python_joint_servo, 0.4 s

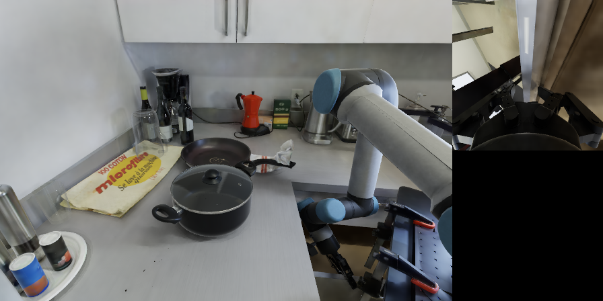R joints -219 -17 114 -140 -107 -74, 235 -110 179, -73 21 -65, 39 -65 -65, 55. Camera 276 529 921, 55 -70 -45, -79 -62 0
arm.servo_j([-3.820, -0.295, 1.994, -2.450, -1.869, -1.297])
arm.gripper.move(0.055)

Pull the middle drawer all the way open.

arm.servo_j([-3.828, -0.333, 2.012, -2.461, -1.858, -1.299])
